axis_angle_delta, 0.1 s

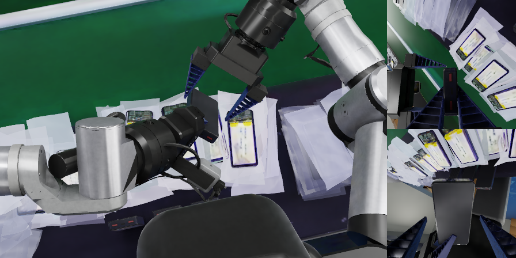R 356 -85 291, -47 64 -60, -55 -75 -36, 93. L 310 -61 318, 22 -58 -78, -47 64 -61, 20. Camera 130 -8 1152, 21 -4 -98, -21 -98 0

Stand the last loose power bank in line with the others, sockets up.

right position: 2.2 -2.6 2.2; rotation: -0.73 -0.28 -0.63 1.9; gripper: 9.5
left position: -0.5 -0.4 -0.7; rotation: -0.19 0.65 0.74 2.8; gripper: 0.0
